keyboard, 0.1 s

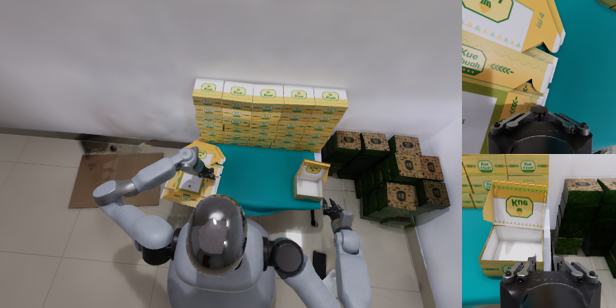R 509 1193 387, 7 61 79, 100 0 -9, 29. L -67 1273 528, 41 91 3, 91 -41 7, 0. Camera 1303, 2 88 48, 100 -2 0

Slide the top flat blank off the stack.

L> f1
